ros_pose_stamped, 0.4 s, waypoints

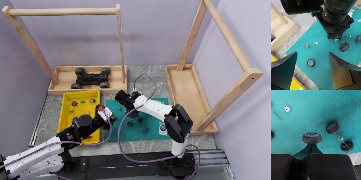R 256 -60 86, 33 -10 -94, -29 -96 0, 1. L 215 57 207, 69 -68 -25, -73 -66 -20, 65. Camera -156 -49 972, 57 -3 -82, -5 -100 1
right_pose: {position: {x: 0.2560, y: -0.0604, z: 0.0862}, orientation: {x: 0.974, y: -0.143, z: 0.173, w: 0.025}}
right_gripper: {position: 0.0011}
left_pose: {position: {x: 0.2148, y: 0.0574, z: 0.2075}, orientation: {x: 0.695, y: -0.378, z: 0.587, w: 0.171}}
left_gripper: {position: 0.0655}

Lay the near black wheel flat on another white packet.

right_pose: {position: {x: 0.2870, y: -0.1012, z: 0.0960}, orientation: {x: 0.971, y: -0.239, z: 0.030, w: -0.005}}
right_gripper: {position: 0.0000}
left_pose: {position: {x: 0.2153, y: -0.0431, z: 0.1865}, orientation: {x: 0.641, y: -0.342, z: 0.659, w: 0.195}}
